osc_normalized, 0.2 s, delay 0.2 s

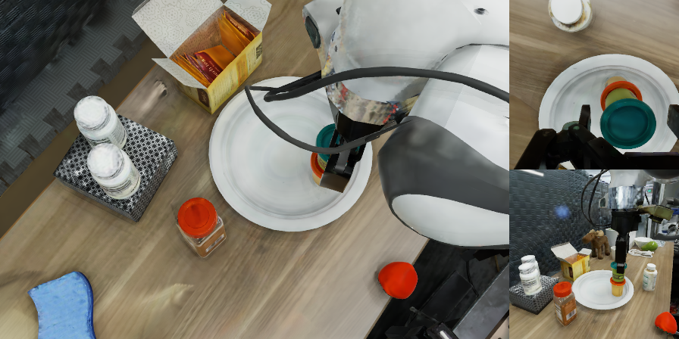R 462 111 110, 0 0 -100, -43 90 0, 71. Camera 361 354 736, 23 -23 -95, -69 -72 0

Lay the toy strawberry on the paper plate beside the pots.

[-0.175, 0.055, 0.059, 0.006, 0.002, 0.049, -0.72]
